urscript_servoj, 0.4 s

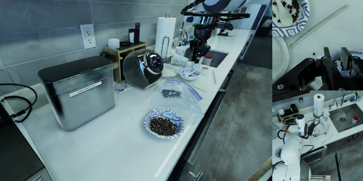R joints 8 -1 -8 -127 -3 128 -72, 529 -1 170, 2 -3 -100, -96 27 -3, 25. Camera 81 566 402, 75 -38 -54, -44 -90 1
servoj([0.1444, -0.0141, -0.1322, -2.2245, -0.0516, 2.2363, -1.2612])
rq_move(181)

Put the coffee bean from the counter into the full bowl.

servoj([0.1565, 0.1636, -0.0955, -2.1183, -0.0005, 2.2989, -1.6284])
